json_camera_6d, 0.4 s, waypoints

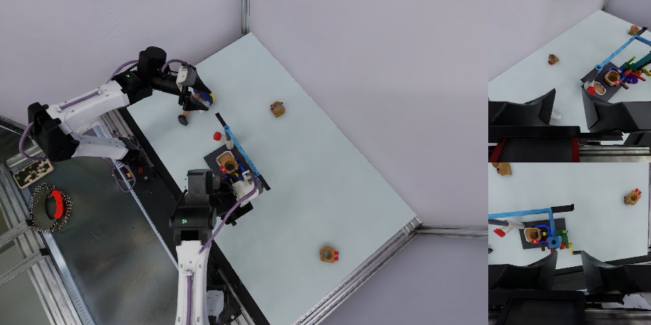R -21 113 703, 60 -9 79, 46 85 -26, 52. L -129 -220 806, 94 18 28, -12 97 -22, 58. Camera 955, 0 -26 -97
{"right": {"position": [-0.021, 0.113, 0.703], "rotation": [0.649, -0.523, -0.552, 0.465, 0.848, -0.256], "gripper": 0.052}, "left": {"position": [-0.129, -0.220, 0.806], "rotation": [0.311, -0.178, -0.934, -0.116, 0.968, -0.223], "gripper": 0.058}}

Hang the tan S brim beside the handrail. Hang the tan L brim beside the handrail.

{"right": {"position": [0.131, 0.207, 0.762], "rotation": [0.726, -0.252, -0.640, 0.123, 0.963, -0.240], "gripper": 0.074}, "left": {"position": [-0.013, -0.281, 0.914], "rotation": [0.400, -0.323, -0.858, 0.137, 0.946, -0.293], "gripper": 0.064}}
